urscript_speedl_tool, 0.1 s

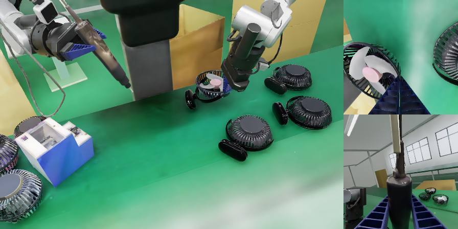R -187 292 564, 79 -30 -54, -49 23 -84, 37. L 148 603 748, -16 95 26, 30 29 -91, 4. Camera 700, -4 68 73, 100 6 0

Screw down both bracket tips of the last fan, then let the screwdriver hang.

speedl(in_tool([0.000, 0.000, 0.000, 0.00, 0.00, 0.00]), a=5) # right
rq_move(255) # right
speedl(in_tool([-0.014, 0.002, -0.009, -0.02, -0.04, 0.05]), a=5) # left
rq_move(255) # left
